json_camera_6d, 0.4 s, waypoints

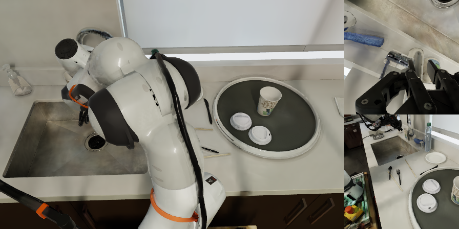R -331 -123 1098, -7 20 98, -86 48 -16, 28. Camera 913, 0 -65 -76
{"arm": {"position": [-0.331, -0.123, 1.098], "rotation": [0.502, 0.854, -0.137, -0.862, 0.481, -0.160], "gripper": 0.028}}

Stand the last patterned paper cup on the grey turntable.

{"arm": {"position": [-0.397, -0.146, 1.120], "rotation": [0.607, 0.793, -0.061, -0.779, 0.578, -0.242], "gripper": 0.028}}
